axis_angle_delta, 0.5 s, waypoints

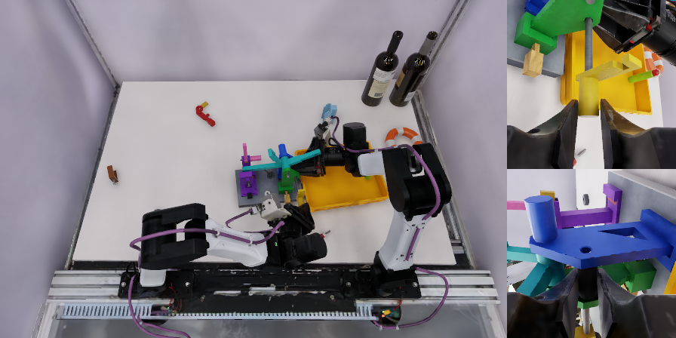R 318 -82 103, 13 96 -24, 3 -25 -97, 18. L 192 -97 105, 96 -14 -26, 9 -70 71, 18. Camera -170 12 970, 49 3 -87, 1 -100 -3

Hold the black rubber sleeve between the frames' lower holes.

right position: 0.0 0.0 0.0; rotation: -0.12 -0.15 -0.98 0.7; gripper: 0.0
left position: 0.3 0.0 -0.1; rotation: 0.95 0.28 -0.11 0.2; gripper: 0.0
